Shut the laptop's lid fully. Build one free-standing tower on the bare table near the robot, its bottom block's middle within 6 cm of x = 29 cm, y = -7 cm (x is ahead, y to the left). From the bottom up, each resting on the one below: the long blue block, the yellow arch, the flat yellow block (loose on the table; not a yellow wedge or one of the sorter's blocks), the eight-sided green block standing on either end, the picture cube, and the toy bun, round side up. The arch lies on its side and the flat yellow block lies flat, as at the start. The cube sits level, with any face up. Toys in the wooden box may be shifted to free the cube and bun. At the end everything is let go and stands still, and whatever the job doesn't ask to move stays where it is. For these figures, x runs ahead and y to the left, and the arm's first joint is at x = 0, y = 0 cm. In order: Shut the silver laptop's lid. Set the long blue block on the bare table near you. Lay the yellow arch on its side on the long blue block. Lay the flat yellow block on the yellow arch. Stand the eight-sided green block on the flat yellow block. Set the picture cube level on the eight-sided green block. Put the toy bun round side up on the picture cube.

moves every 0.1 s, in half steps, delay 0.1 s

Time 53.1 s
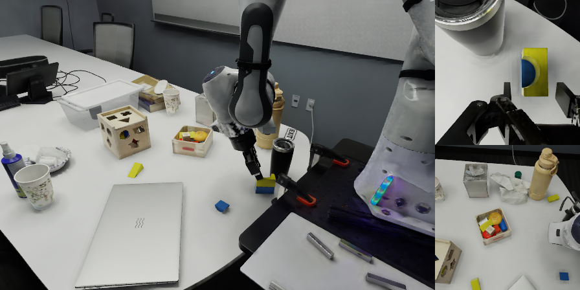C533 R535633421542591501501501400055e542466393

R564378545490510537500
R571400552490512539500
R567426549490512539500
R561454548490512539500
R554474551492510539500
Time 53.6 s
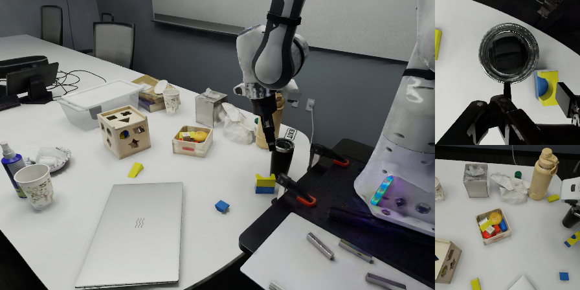C533 R546615433526596494492495400055e565451395

R552486555494510539500
R553496561498510536500
R556502568502510535500
R556506570507510532500
R555512574512510528500
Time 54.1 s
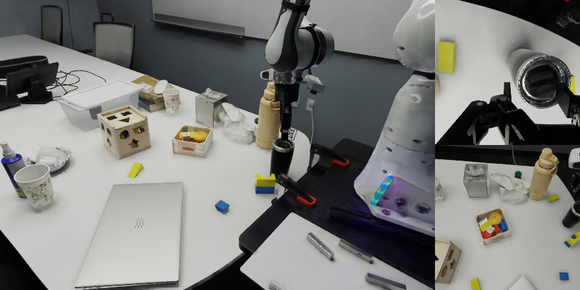C533 R557613444505599487484488402055e579449402

R554518578516510527500
R554524580519510523500
R551532585519510521500
R550540589519510519500
R546544591519510519500
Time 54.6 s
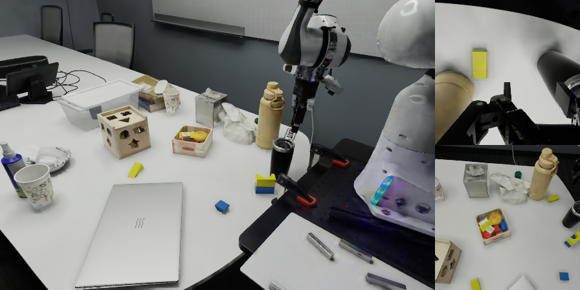C533 R568613457489599494478492403055e591451409

R523564581519508521500
R501582571519506521500
R484592558517504519500
R479596543513502518500
R481592529510502516500
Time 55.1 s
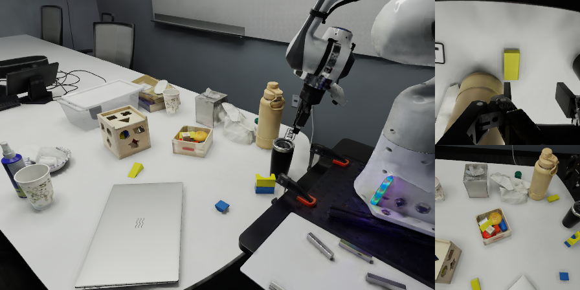C533 R572622468478597503474497403055e605461421

R486580522508502511500
R491568519509500510500
R493556517509500508500
R496540513509498506500
R500534512508498503500
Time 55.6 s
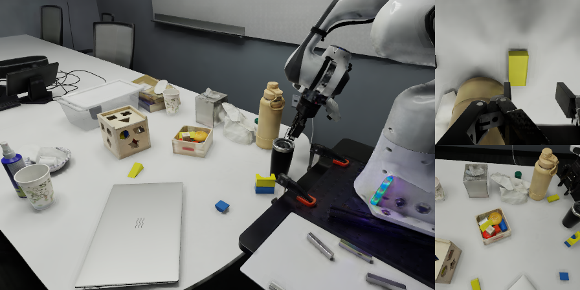C533 R569633471471596505473497404055e614473430

R503530509508498501500
R503530509506498499500
R503530507506500499500
R503532505507498497500
R505532505507498497500
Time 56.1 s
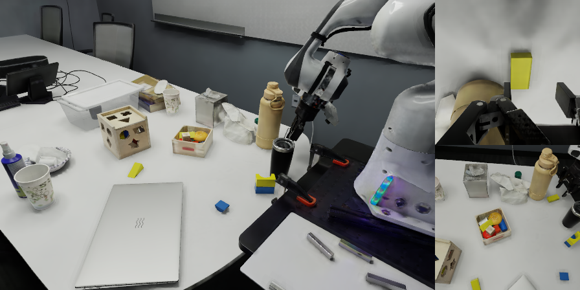C533 R569637471469595505473497404055e616478432

R508528503507498497500
R510524504507498497500
R510520504507498497500
R512518504507498497500
R512516502507498495500
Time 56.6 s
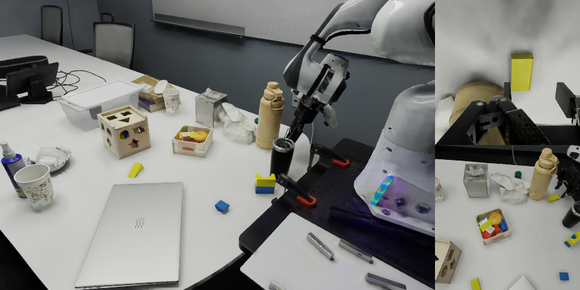C533 R568638472469595505473497404055e617480433

R512516502507498495500
R510516500505498497500
R509512497
R504508499
hold
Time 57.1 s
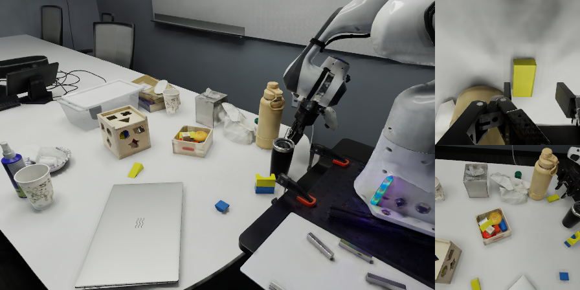C533 R569640472470595508474499403055e617482434

hold
R500496502
hold
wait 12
R499512504
R499524506
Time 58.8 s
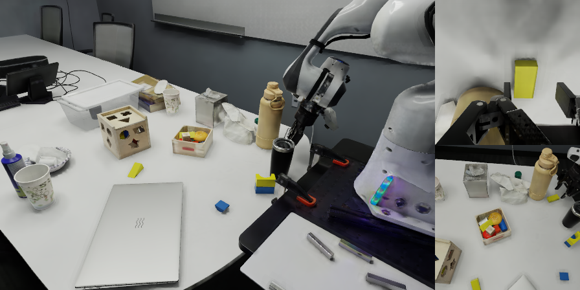C533 R569641472470595508474500403055e617482434

R499534508
R499538508
R499542508
R499544506
R499544506
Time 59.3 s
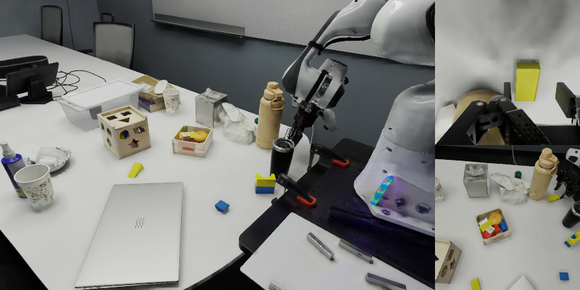C533 R569643473471595508474500403055e616484435

R499540504
R499540504
R499540506
R499536506
R499532506
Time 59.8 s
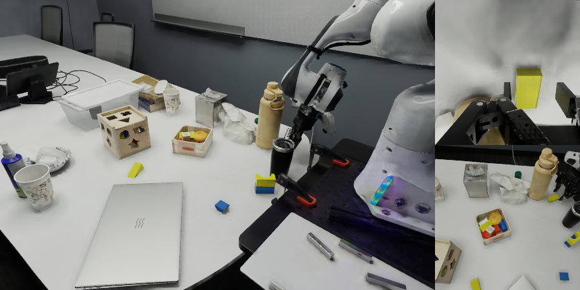C533 R569646473470595507473499404055e616487437

R499526506
R501524504
R501522504
R501520504504498501460
R500516502502500500460
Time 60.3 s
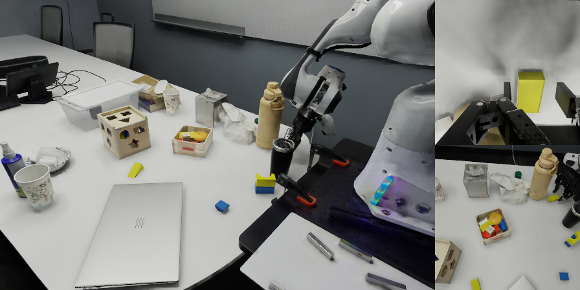C533 R569648473470595507474499404053e617489438

R500508502502500500460
R500502502500500500460
R502496502500500500468
R502496500500500500471
R500496498500500500471
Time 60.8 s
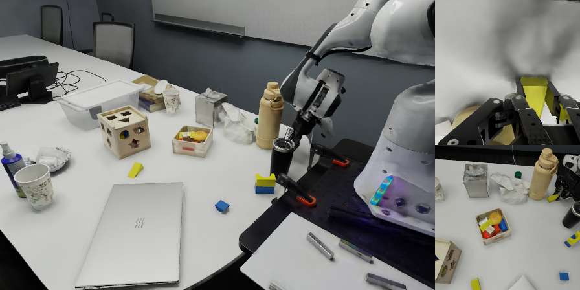C533 R569650473470595508474500403029e617492438

R500496498500500500471
R500496498
R500496498
R500496498
R500496498
R500496498
R500496498
R500496498
R500496498
R500496498
R500496498
R500496498
R500496498
R500496498
R500496498
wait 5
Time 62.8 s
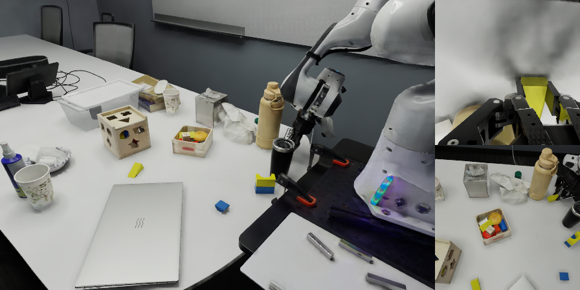C533 R569650473471595508474500403029e617490438

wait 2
R498478500
R498456500
R496424487496500499490
R492396474
R490394460486510500490
R490400450480518501490
R492416448474532500490
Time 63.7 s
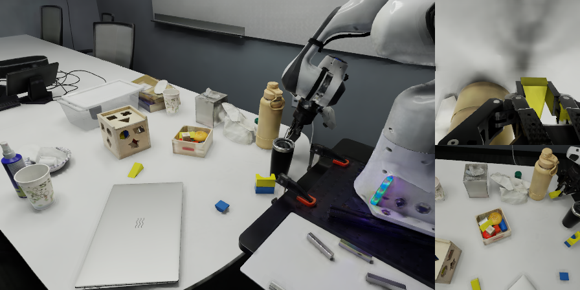C533 R568638472471595508472500404029e615480433

R492428452472540499490
R491438458470544497490
R486444461468546495490
R483448467469548489490
R485450469470548485490
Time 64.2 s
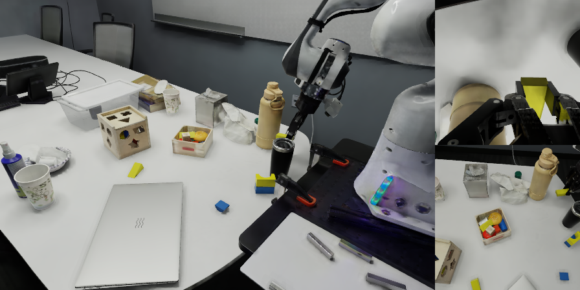C533 R567627464473596499450485415029e607466425

R484450471473546481490
R482450473473546479490
R482450473475548478490
R482452473475548478490
R480456472478546476490
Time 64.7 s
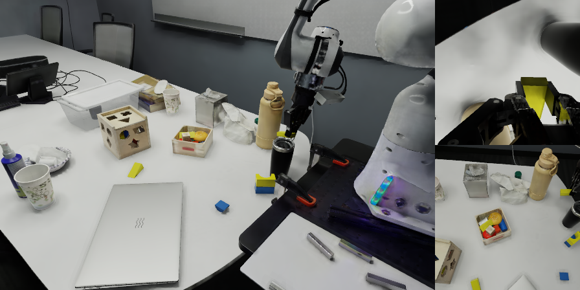C533 R566620458483598490425480436029e590456416

R482460471480546476490
R482464471482546475490
R483466469482546473490
R482466471484546473490
R480466470486546471490
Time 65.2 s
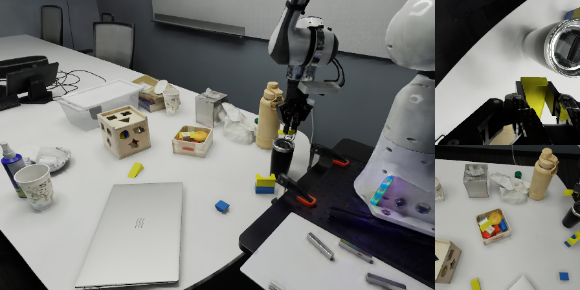C533 R563615453495598482408488463029e581452408

R480468472488546472490
R480468472491548470490
R478470474493548470490
R478470474495548469490
R476472476497546469490
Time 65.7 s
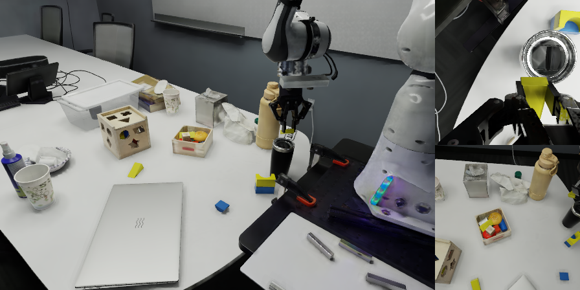C533 R560610447506597476400504492029e576449402

R475472478501546470490
R473474479503546470490
R473474479505548470490
R473476479507548471490
R473476479509546469490
